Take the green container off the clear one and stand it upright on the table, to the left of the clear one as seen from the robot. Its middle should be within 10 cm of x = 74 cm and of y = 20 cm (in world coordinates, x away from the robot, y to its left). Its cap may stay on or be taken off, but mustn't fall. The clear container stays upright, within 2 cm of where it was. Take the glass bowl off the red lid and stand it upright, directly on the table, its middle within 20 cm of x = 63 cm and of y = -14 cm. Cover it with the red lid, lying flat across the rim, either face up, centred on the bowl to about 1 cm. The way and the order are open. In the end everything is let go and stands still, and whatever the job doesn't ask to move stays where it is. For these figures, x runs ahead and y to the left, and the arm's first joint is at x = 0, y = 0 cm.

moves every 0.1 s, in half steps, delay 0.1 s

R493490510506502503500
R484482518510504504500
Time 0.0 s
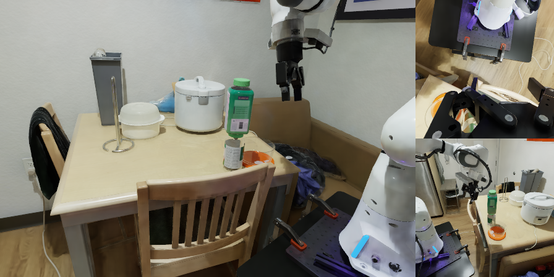C524 R564547425513593465433482428087e624460354

R470464535520506509500
R459446547527510513500
R452434554531512515500
R449428557534514518500
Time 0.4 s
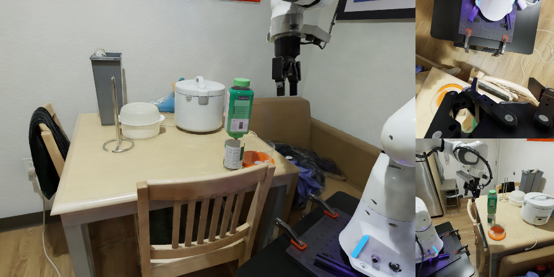C524 R560544430509596472432485428087e624460353

R449428557535514516500
R449430557535514516500
R449436560534514515500
R449440563534514515500
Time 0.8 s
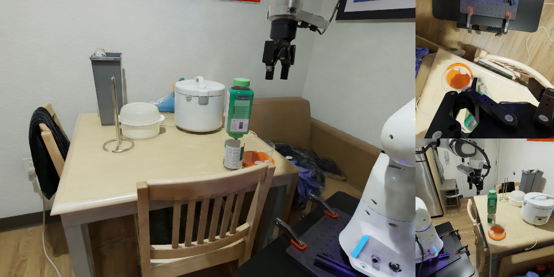C524 R551533440497599490429491430087e625460351

R449450568532514513500
R449458574531514512500
R466472555523512506500
R469484555518510505500
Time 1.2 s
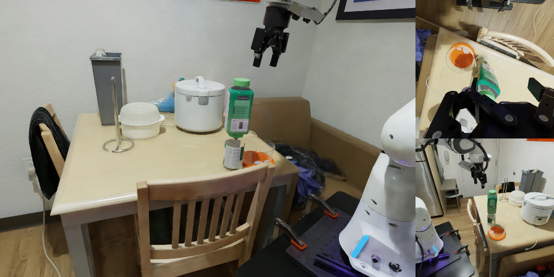C524 R543526448488599505426494433087e625460350

R468490556518510505500
R466494557517510503500
R477496545514508500500
R479498539511506500500
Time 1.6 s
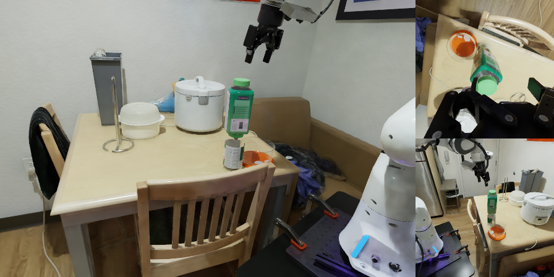C524 R539525454485598512424496435087e623460351

R482496536510506499500
R484496535510506499500
R485496534510506499500
R487498532508504500500
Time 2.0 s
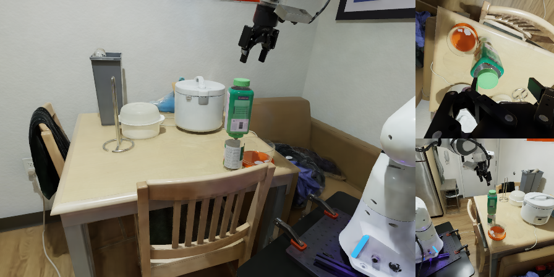C524 R536525457484597516423498436087e622459353

R488498531507504499500
R490498530507504499500
R490498530507506499500
R491498525507504499500
